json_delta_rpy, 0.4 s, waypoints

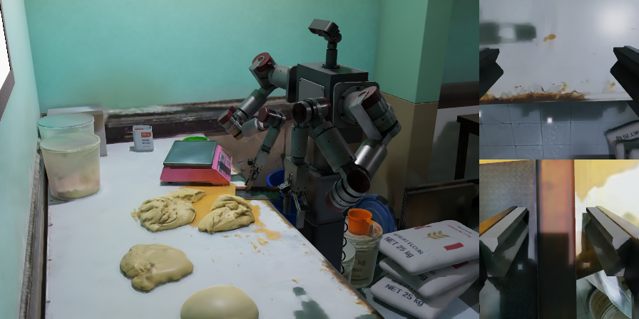R 199 -248 23, 38 -15 -91, -36 -93 0, 46. L 323 464 210, 3 -1 -100, -3 -100 1, 82. Camera 943 1674 907, -32 -88 -34, -94 35 0

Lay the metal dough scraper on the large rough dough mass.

{"right": {"position": {"x": 0.0, "y": -0.5, "z": 3.0}, "rotation": {"roll": 0.2, "pitch": -0.1, "yaw": 0.0}, "grip": 0.00}, "left": {"position": {"x": 0.1, "y": 0.8, "z": 0.0}, "rotation": {"roll": 0.1, "pitch": 0.0, "yaw": 0.1}}}
